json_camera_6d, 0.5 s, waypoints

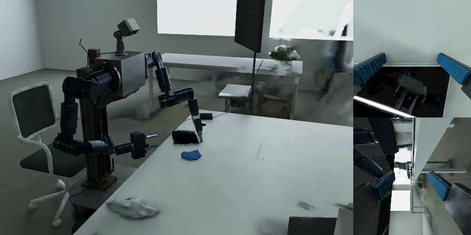R -134 145 2063, 83 -19 53, 0 94 34, 62. L 148 125 2089, 21 91 36, 9 35 -93, 91. Camera 852, 0 -94 -34
{"right": {"position": [-0.134, 0.145, 2.063], "rotation": [0.560, 0.282, -0.779, -0.002, 0.941, 0.339], "gripper": 0.062}, "left": {"position": [0.148, 0.125, 2.089], "rotation": [0.973, -0.230, 0.008, 0.090, 0.345, -0.934], "gripper": 0.091}}

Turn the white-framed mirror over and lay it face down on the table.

{"right": {"position": [-0.107, 0.138, 2.081], "rotation": [0.556, 0.279, -0.783, -0.001, 0.942, 0.335], "gripper": 0.061}, "left": {"position": [0.088, 0.130, 2.077], "rotation": [0.964, -0.142, -0.225, -0.164, 0.346, -0.924], "gripper": 0.092}}
